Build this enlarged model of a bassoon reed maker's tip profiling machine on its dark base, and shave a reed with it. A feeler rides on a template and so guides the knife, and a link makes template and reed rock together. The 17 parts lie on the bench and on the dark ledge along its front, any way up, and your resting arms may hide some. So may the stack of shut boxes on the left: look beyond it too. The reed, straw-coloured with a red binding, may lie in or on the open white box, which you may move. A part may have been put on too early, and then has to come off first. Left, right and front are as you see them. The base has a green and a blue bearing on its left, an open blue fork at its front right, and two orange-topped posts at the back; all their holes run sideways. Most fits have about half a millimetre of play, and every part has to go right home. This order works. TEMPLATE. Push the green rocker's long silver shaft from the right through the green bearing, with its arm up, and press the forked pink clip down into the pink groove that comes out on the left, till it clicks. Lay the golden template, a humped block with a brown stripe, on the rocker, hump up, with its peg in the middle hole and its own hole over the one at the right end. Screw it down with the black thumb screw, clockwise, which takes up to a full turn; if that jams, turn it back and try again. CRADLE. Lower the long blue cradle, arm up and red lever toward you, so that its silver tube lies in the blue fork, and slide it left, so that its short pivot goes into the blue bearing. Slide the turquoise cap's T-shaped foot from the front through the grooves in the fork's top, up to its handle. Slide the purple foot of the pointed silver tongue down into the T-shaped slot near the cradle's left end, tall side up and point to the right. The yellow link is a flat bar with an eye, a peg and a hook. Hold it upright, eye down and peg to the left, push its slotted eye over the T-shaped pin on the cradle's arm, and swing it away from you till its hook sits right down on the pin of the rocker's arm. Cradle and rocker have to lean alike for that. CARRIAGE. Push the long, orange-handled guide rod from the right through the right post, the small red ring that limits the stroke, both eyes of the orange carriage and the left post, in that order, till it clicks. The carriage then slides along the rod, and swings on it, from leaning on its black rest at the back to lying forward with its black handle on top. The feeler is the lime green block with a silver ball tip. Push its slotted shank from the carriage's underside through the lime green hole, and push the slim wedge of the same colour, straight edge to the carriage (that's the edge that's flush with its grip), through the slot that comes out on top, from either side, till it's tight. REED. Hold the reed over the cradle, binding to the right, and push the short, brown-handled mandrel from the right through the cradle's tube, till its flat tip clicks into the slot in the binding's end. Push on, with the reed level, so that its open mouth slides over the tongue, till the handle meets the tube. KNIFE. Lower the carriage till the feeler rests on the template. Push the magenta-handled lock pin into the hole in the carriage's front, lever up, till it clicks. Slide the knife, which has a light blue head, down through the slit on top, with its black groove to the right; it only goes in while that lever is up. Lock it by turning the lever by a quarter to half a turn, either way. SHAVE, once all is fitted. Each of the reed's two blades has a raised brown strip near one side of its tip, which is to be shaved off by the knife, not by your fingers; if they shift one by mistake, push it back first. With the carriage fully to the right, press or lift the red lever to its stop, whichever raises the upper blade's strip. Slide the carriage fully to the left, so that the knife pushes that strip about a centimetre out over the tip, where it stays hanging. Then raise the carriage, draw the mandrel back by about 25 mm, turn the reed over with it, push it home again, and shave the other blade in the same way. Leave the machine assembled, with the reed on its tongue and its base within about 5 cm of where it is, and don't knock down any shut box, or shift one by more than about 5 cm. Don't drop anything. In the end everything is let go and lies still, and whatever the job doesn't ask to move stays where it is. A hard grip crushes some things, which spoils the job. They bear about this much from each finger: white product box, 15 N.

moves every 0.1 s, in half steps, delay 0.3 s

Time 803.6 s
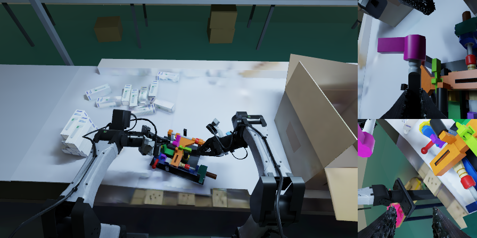C551 R517662336415552495547580537035 L487656344587545520481568429011

L527562473488506497490
L517544483490502496490
L511536485490500498490
L507538486490498498490
